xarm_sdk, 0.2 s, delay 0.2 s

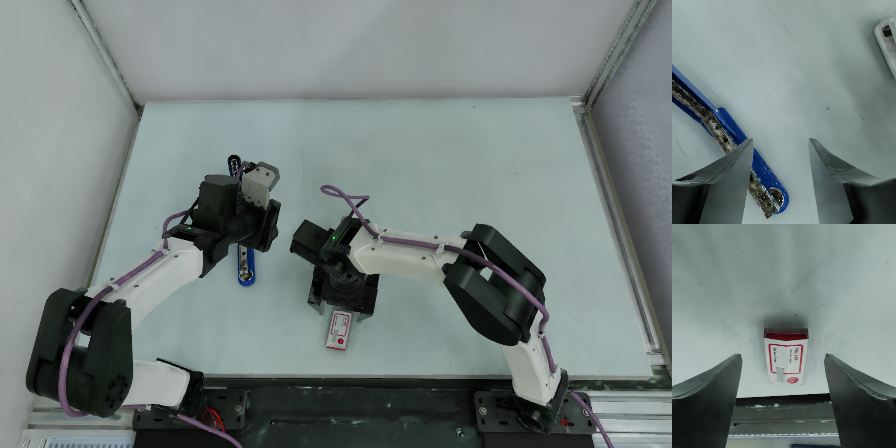R 184 34 37, 11 3 -99, -18 -98 -5, 69. L 335 189 104, 67 -34 -66, -46 -89 -1, 45. Camera -170 3 961, 51 4 -86, 2 -100 -4
right.set_servo_cartesian([183.6, 34.3, 37.2, -177.2, -6.1, -10.8])
right.set_gripper_position(677)
left.set_servo_cartesian([335.4, 188.5, 104.1, -179.5, -49.0, -27.8])
left.set_gripper_position(443)

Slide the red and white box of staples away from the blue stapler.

right.set_servo_cartesian([183.3, 32.2, 19.4, -179.1, -5.4, -10.5])
right.set_gripper_position(577)
left.set_servo_cartesian([335.3, 188.6, 104.0, -179.6, -48.9, -27.7])
left.set_gripper_position(451)
